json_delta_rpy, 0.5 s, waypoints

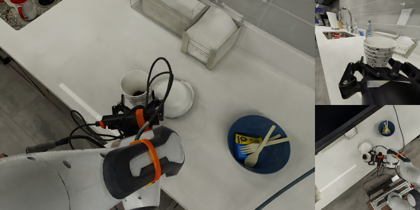R 545 42 81, 61 76 -24, 79 -61 8, 88. Camera 340 -264 731, 31 33 -89, 72 -69 0

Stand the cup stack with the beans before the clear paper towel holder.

{"arm": {"position": {"x": 2.9, "y": 2.0, "z": -5.5}, "rotation": {"roll": -1.0, "pitch": 0.3, "yaw": -1.0}}}
